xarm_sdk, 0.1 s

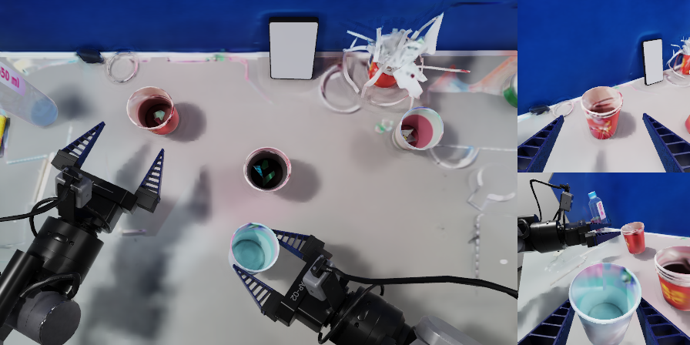R 260 22 125, 53 82 -20, 76 -57 -31, 70. L 430 214 116, 89 -41 -21, -41 -91 0, 103. Camera 299 5 857, 11 1 -99, 0 -100 -1
right.set_servo_cartesian([259.8, 21.5, 124.5, -122.2, -68.2, -2.4])
right.set_gripper_position(574)
left.set_servo_cartesian([430.3, 213.5, 116.3, -179.7, -78.1, -24.8])
left.set_gripper_position(850)

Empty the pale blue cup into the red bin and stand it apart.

right.set_servo_cartesian([239.5, 22.1, 94.8, -159.1, -77.3, 36.9])
right.set_gripper_position(560)
left.set_servo_cartesian([430.5, 213.4, 116.4, -179.7, -78.1, -24.8])
